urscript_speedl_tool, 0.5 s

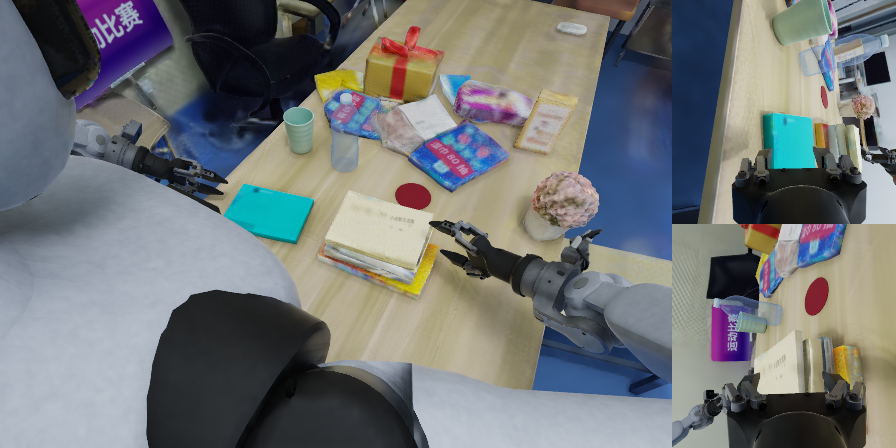R 199 596 422, -57 43 70, 43 88 -19, 82. L -275 658 614, 90 44 -2, 43 -89 -18, 56. Camera 719, 0 79 61, 100 0 0

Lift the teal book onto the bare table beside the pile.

speedl(in_tool([0.000, 0.000, 0.000, 0.00, 0.00, 0.00]), a=5) # right
rq_move(22) # right
speedl(in_tool([-0.001, 0.001, 0.000, 0.00, 0.00, 0.00]), a=5) # left
rq_move(97) # left
